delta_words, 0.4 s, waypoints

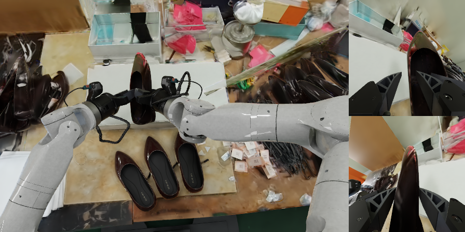R -100 696 397, -62 47 63, 76 57 32, 47. L -150 718 410, 52 49 70, 77 -62 -15, 44. Camera 915, 0 91 41, 100 0 0

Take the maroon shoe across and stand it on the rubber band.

R right 0 close 43 L right 4 down 2 away 6 close 44
